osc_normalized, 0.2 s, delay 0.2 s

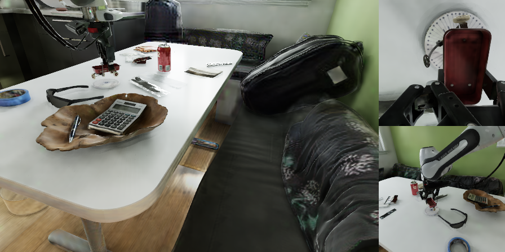R 727 299 71, 9 -2 -100, 20 98 0, 51. Camera 274 -522 328, 66 56 -51, 66 -75 4

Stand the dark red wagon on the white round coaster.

[0.005, -0.007, -0.063, 0.000, 0.000, 0.000, 0.75]
